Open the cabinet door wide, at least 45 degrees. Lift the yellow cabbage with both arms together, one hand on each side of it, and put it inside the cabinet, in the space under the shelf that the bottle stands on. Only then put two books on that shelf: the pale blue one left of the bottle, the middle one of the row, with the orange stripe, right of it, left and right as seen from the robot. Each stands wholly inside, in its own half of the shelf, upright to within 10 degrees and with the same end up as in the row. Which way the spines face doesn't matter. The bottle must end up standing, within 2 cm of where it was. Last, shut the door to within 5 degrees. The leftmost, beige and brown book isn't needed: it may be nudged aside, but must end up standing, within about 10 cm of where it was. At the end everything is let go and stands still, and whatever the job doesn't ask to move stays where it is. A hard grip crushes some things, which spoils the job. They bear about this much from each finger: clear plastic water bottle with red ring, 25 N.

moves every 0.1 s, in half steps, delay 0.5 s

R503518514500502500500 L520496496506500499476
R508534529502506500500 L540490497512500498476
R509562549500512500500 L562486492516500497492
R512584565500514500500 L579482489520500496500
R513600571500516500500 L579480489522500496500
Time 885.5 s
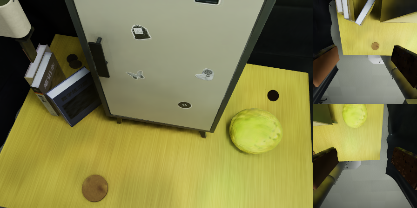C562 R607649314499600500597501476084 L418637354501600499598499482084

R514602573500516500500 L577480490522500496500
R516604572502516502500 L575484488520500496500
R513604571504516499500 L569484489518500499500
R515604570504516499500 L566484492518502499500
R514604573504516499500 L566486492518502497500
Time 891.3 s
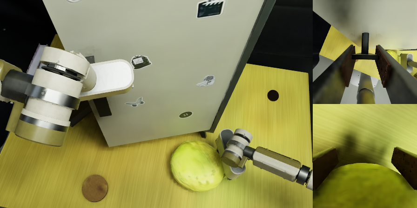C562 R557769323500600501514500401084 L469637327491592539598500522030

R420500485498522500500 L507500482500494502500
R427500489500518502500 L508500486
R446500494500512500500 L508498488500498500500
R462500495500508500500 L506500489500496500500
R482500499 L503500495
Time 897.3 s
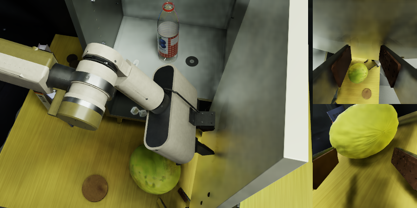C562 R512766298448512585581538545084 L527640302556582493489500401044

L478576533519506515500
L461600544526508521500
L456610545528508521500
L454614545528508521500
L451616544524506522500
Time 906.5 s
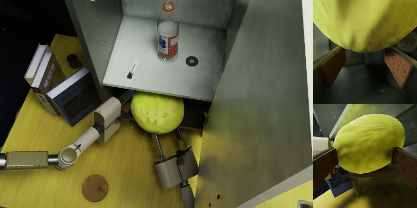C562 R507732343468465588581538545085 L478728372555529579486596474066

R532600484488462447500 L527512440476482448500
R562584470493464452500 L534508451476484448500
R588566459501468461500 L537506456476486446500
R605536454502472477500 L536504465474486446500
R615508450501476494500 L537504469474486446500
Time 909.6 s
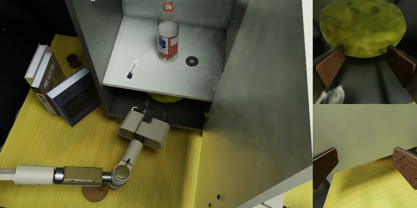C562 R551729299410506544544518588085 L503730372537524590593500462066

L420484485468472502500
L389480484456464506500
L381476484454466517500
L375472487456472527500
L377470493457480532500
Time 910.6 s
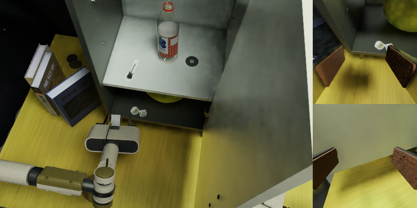C562 R551729299410506544544518588085 L462723354493569572599512498066

L434448582471546489500
L451458585483554473500
L457480573497548464500
L465496562508540456500
L469506542511530461500
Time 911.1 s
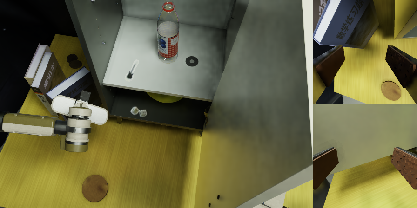C562 R551729299410506544544518588085 L434713362479590539590533473066

L470510536514520467500
L476512523512512477500
L482508514508506486500
L491504508503504493500
hold
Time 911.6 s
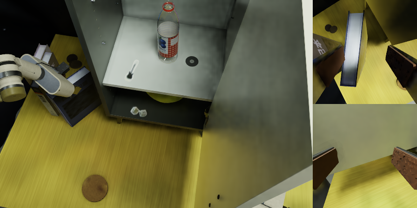C562 R551729299410506544544518588085 L428708379525590537576506435066

hold
hold
L496524499
L493546497
L495560497
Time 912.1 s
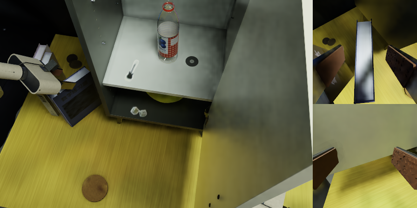C562 R551729299410506544544518588085 L425710384543581540569499428066

L498564498
L499556496
L499546496
L502524498
L502506500
hold
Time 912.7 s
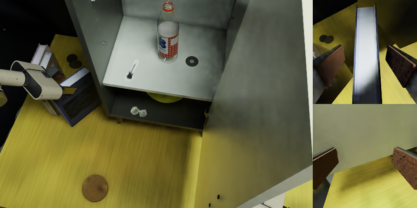C562 R551729299410506544544518588085 L423721384543581540569500428066

hold
L500500500500498500460
L500500500500498500460
L500500498500500502460
L500500500500500500465
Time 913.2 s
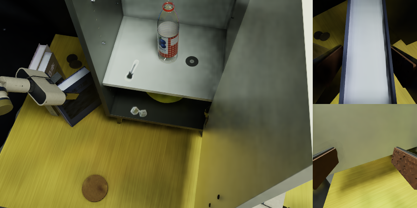C562 R551729299410506544544518588085 L423727383542581540569499428066

L500500500502500500465
L498500500500500500465
L500480498
L500460498
L498444500
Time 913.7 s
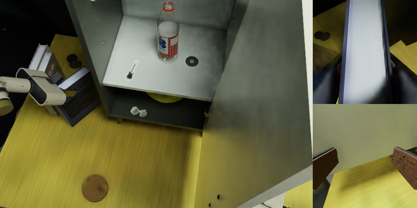C562 R551729299410506544544518588085 L424727383542581540570499428036

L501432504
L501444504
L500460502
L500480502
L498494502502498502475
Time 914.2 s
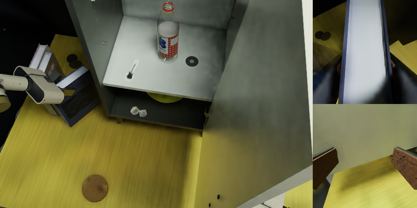C562 R551729299410506544544518588085 L423720383542581540570499428036

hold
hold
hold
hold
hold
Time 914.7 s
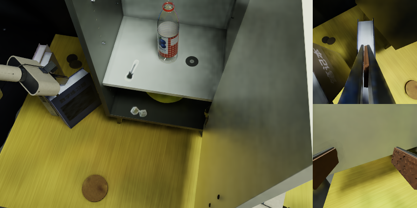C562 R551729299410506544544518588085 L423711383542581540570499428000

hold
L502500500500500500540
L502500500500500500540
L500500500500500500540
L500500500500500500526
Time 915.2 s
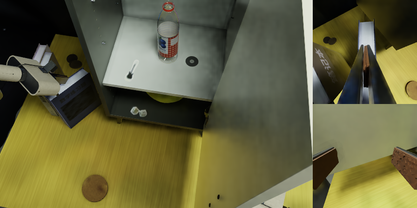C562 R551729299410506544544518588085 L423711384542581541570500429000

L500500500500500500511
hold
hold
hold
hold
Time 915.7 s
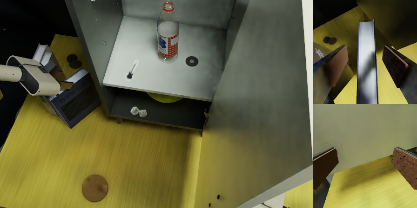C562 R551729299410506544544518588085 L423711384542581541570500429064

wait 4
L497516493
L493534485
L495552487
L499564494
L500558498
L500546498
L500524498
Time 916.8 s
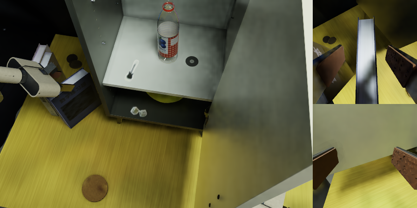C562 R551729299410506544544518588085 L423713383542581541570500429065

L500506498
hold
hold
L500500500500500500460
L500500500500500500460
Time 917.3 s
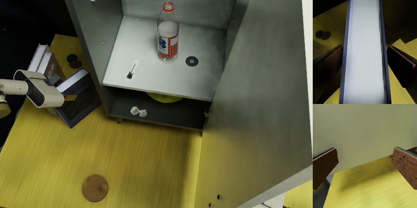C562 R551729299410506544544518588085 L422727381542581541570500429065

L500500500500500500460
L500500500500500500465
L500500500500498500465
L500500500500500500465
L500480500
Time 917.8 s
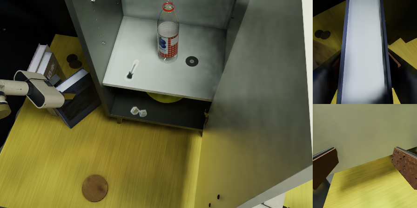C562 R551729299410506544544518588085 L422727381542581541570500429040

L498462500500500500490
L498444502
L501432504
L501444504
L501460504
